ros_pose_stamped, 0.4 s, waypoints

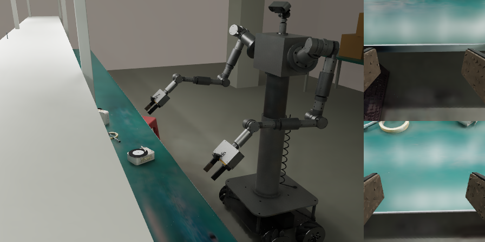R 739 -414 118, 74 -1 -67, -2 -100 0, 78. L 665 444 69, 73 1 -68, -1 -100 -2, 78. Base. Camera 1264 1710 835, -32 -88 -34, -94 34 0
right_pose: {position: {x: 0.7387, y: -0.4136, z: 0.1178}, orientation: {x: 0.915, y: -0.008, z: 0.404, w: 0.001}}
right_gripper: {position: 0.0778}
left_pose: {position: {x: 0.6646, y: 0.4436, z: 0.0686}, orientation: {x: -0.917, y: 0.008, z: -0.398, w: 0.008}}
left_gripper: {position: 0.0779}
base: {forward: 0.0000, left: 0.0000, turn_left: 0.000}

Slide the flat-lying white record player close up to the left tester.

left_pose: {position: {x: 0.6646, y: 0.4436, z: 0.0686}, orientation: {x: -0.917, y: 0.008, z: -0.398, w: 0.009}}
base: {forward: 0.0189, left: 0.0045, turn_left: -0.029}
